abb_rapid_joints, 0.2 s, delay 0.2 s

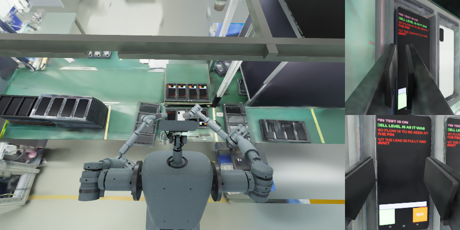R joints -5 82 36 -74 15 86 46, 567 -170 39, 34 -15 -93, 0 -99 16, 55. L joints -144 -93 124 -89 -17 57 -38, 568 76 42, 40 -54 -74, -1 -81 58, 9. Camera -21 24 1359, 42 0 -91, 1 -100 1
T_ROB_R: MoveAbsJ [-4.9,82.0,35.9,-73.6,14.7,85.9,45.5], vmax, fine, tool0;
T_ROB_R: g_MoveTo 54.8;
T_ROB_L: MoveAbsJ [-143.5,-93.3,124.0,-88.6,-16.9,57.0,-37.9], vmax, fine, tool0;
T_ROB_L: g_MoveTo 9.1;

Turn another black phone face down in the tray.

T_ROB_R: MoveAbsJ [-5.3,82.9,35.7,-71.7,13.7,84.3,45.9], vmax, fine, tool0;
T_ROB_R: g_MoveTo 55.1;
T_ROB_L: MoveAbsJ [-143.9,-93.5,124.4,-88.4,-15.8,58.2,-38.6], vmax, fine, tool0;
T_ROB_L: g_MoveTo 9.7;
